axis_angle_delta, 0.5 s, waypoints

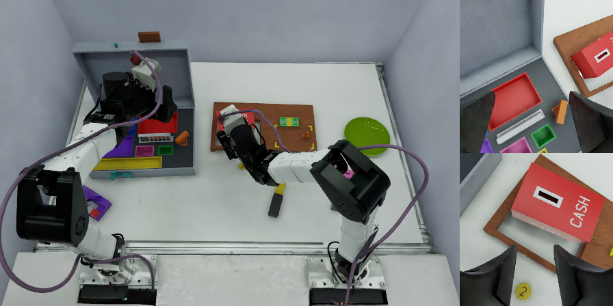R 381 -4 95, 83 33 -45, 46 -86 21, 43. L 434 212 208, 80 -42 -44, -44 -90 6, 88. Camera -166 6 976, 49 0 -87, 1 -100 0

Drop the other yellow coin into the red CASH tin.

right position: -4.2 -0.9 -1.4; rotation: -0.49 0.68 0.54 35.2; gripper: 4.4
